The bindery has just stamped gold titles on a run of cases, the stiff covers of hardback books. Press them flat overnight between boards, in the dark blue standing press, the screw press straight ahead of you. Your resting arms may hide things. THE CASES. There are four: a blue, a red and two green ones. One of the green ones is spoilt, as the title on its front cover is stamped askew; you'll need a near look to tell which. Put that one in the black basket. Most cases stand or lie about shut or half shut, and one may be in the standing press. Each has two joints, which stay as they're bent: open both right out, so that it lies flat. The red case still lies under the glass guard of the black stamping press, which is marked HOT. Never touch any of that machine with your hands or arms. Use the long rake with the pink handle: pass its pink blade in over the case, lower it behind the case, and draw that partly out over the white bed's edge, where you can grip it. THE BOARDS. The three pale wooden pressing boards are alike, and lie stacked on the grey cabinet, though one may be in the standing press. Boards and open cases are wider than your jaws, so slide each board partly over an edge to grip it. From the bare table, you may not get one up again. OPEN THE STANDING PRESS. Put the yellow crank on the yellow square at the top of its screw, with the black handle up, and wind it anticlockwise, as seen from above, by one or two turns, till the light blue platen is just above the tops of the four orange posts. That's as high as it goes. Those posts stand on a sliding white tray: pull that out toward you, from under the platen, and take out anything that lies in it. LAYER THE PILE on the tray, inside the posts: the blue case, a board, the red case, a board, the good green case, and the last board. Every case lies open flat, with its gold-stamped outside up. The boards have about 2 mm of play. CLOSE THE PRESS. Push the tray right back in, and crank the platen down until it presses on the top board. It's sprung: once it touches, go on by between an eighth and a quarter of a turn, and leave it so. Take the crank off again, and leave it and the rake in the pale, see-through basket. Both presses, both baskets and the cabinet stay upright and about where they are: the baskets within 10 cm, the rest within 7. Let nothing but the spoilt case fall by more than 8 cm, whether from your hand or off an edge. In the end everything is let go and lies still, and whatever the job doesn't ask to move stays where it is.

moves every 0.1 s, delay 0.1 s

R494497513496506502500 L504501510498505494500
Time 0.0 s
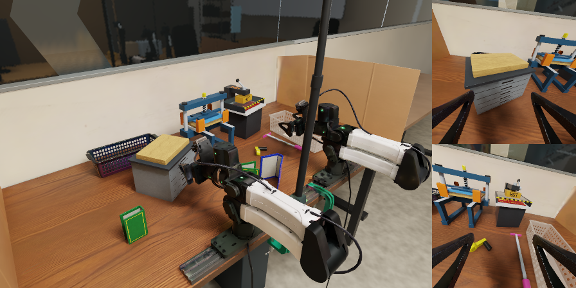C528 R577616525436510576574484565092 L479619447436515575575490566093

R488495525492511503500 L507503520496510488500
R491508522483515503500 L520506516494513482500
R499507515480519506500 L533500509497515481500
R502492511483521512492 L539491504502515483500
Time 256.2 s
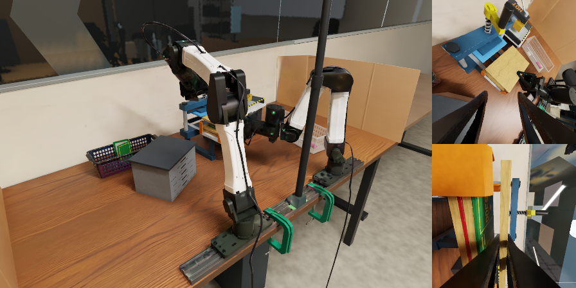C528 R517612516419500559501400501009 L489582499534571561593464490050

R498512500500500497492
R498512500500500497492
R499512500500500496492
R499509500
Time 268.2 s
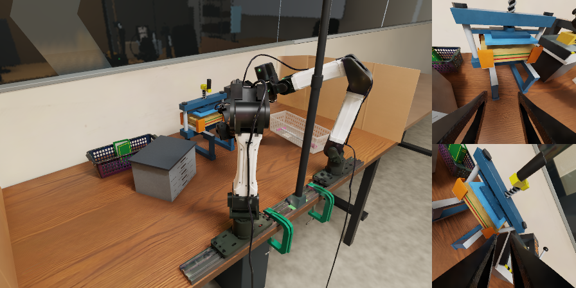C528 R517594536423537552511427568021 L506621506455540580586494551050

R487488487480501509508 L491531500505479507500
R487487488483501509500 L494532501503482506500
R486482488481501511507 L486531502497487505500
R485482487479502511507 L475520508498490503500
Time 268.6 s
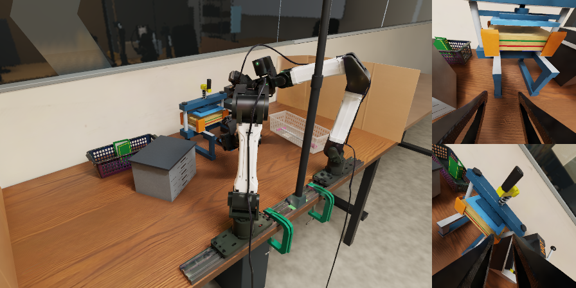C528 R515589536422539550520440578030 L506632507441536572577497564050

R483479487476502512500 L480509510500493502500
R482477486475503513500 L485502507500495502500
R482478486474503513508 L494498505501497502500
R482478486474503513508 L495498505501498502500
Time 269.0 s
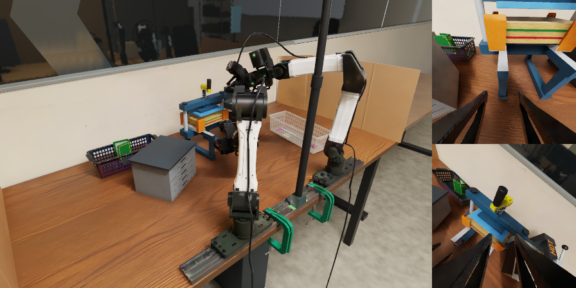C528 R511582535421540545529460587037 L502636508437536569574499568050

R483478488476503513511 L495498504501497502500
R484479489479502513508 L495499503500497502500
R486483489482502511500 L495499502
R489490489486500508500 L496499501
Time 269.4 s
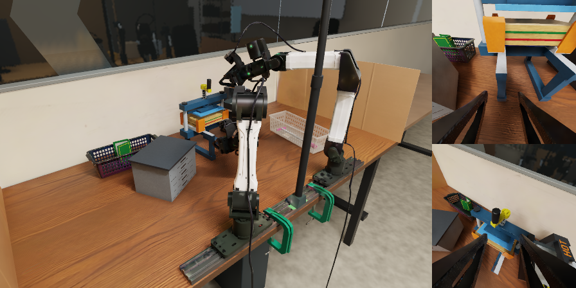C528 R506574535418539542538483591050 L501635509436535569573499568050

R488496491489500505500 L497500500
R487500493492499503500
R487502493494499503500
R488502493494499502500
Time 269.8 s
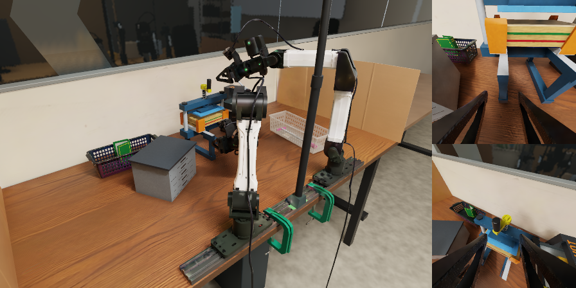C528 R504572536417538540541493591050 L500635509435535567572500570050

R488501493495499502500
R487499493495499503500
R489500492496498502500
R491501491497498502500
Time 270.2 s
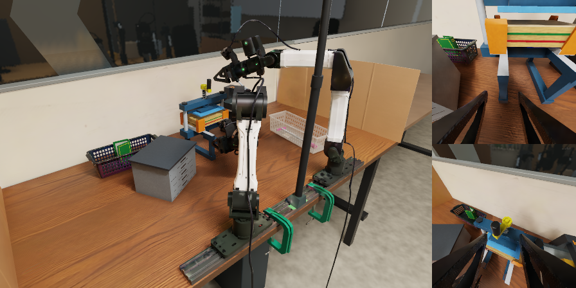C528 R501572537417538540543497590050 L500635509435535567572500570050

R493500490498498501500
R494500489498497501500
R494500489499497501500
R495501490499497501500
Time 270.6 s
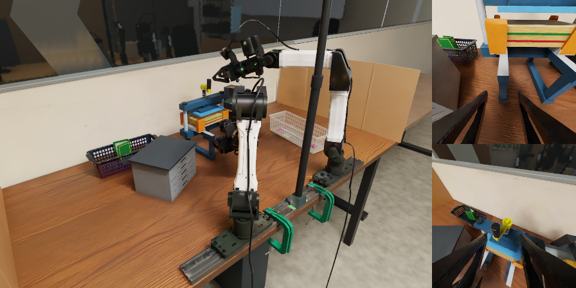C528 R500572537416538540543499590050 L500635509435535567572500570050

R495501490
R496501491
R498501495
R499502497
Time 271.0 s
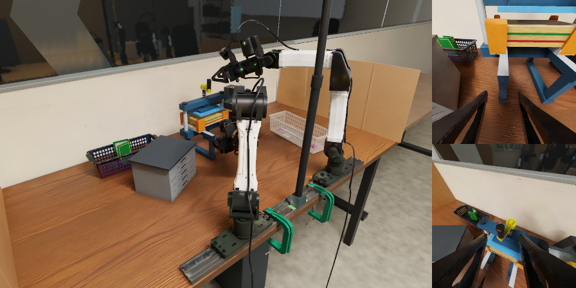C528 R499572535415537538541500591050 L500635509435535567572500570050

R500502499
R501503500
R501503500
R501503500
R501503500
R501503500
R501503500
R501503500
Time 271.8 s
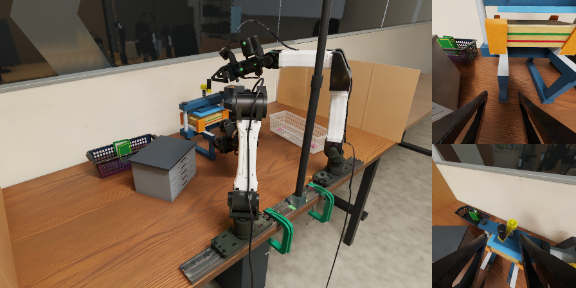C528 R499571535415537538540500591050 L500635509435535567572500570050

hold
hold
hold
hold
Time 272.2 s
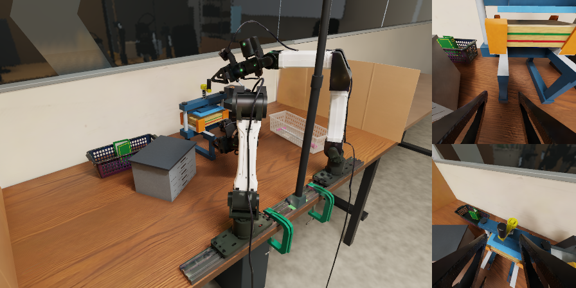C528 R499572535415537537540500591050 L500635509435535567572500570050

R493500503501501501490 L498500506501502499500
R486502505501501502490 L496501512503503498500
R482509506500501501495 L493502514502502499500
R481515507 L493504513
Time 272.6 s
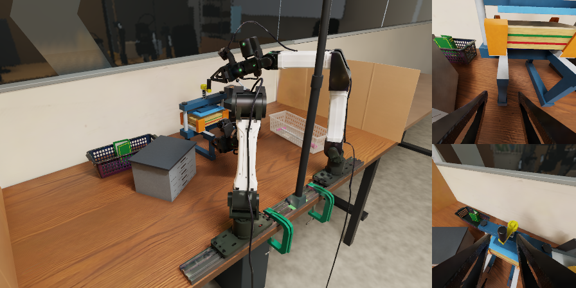C528 R497572535414535537540500592041 L499635511435534568572498569050

R486508505 L496503509
R489503505500501500491 L496503508
R489500505500501500491 L496503507
R488499506 L495503507
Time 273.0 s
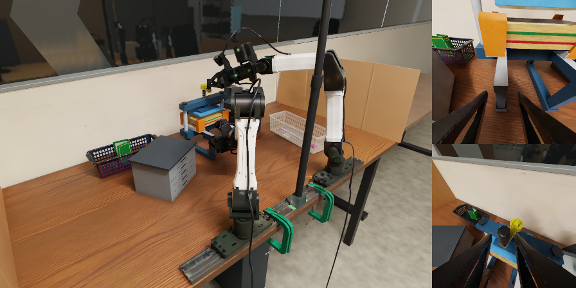C528 R493578536415538536540501592034 L497637514436534568572498569050

R490497505 L496502505
R493493504 L496501505499501501500
R494489503 L496502505
R495489503 L495503505499500501500
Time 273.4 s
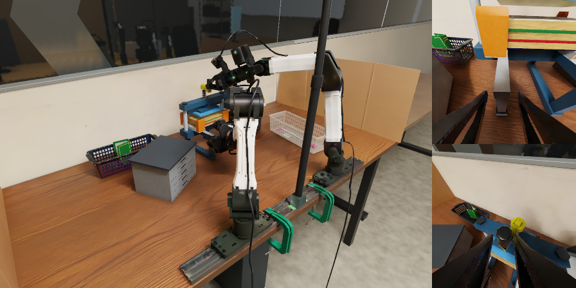C528 R492581537416540536540501592032 L495638516435535568572498569050

R495489503 L494504504499499501500
R495489504 L496502503
R495489504 L498500502
R497492503
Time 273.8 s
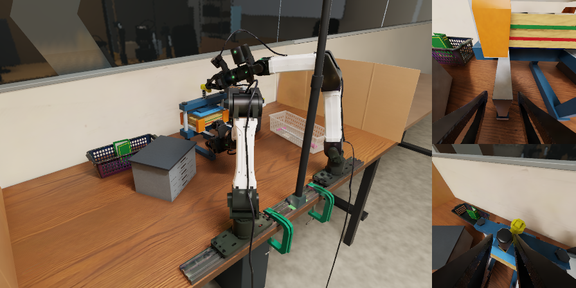C528 R491580537415539536540501592032 L493639517435535567571499570050

R498495502
R499498501
hold
hold
